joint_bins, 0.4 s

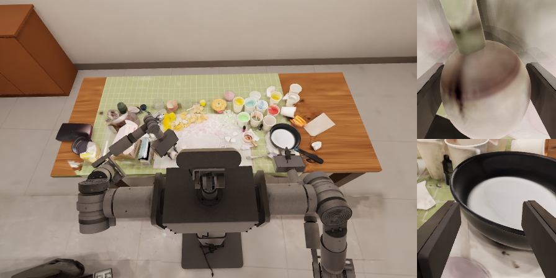R joints 61 -76 -75 -119 31 25 -12, 370 -420 112, 93 -1 -37, -1 -100 1, 37. L joints -119 -71 144 -101 -56 95 -110, 389 221 28, -24 -29 -93, 78 -63 -1, 47. Camera -170 -6 1255, 48 1 -88, -2 -100 -2

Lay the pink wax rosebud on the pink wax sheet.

128 127 129 128 130 128 126 116 128 128 128 125 127 130 125 128
